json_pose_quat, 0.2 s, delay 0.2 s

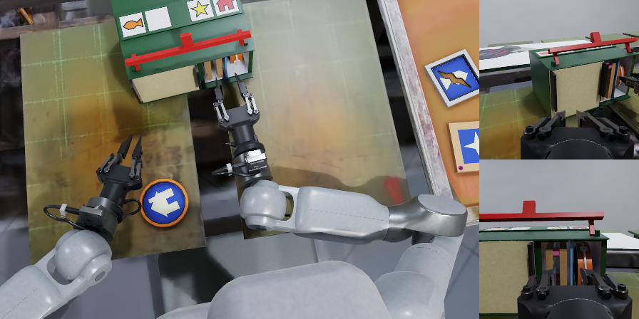R 553 -47 106, 99 9 -12, 9 -100 -1, 44. L 444 170 129, 86 -35 -37, -38 -93 0, 19. Camera 112 5 1153, 24 -4 -97, -18 -98 0
{"right": {"position": [0.553, -0.047, 0.106], "rotation": [0.033, -0.748, -0.032, -0.663], "gripper": 0.044}, "left": {"position": [0.444, 0.170, 0.129], "rotation": [0.107, 0.812, -0.159, 0.551], "gripper": 0.019}}

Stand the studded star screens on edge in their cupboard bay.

{"right": {"position": [0.549, -0.071, 0.087], "rotation": [0.030, -0.745, -0.029, -0.666], "gripper": 0.045}}
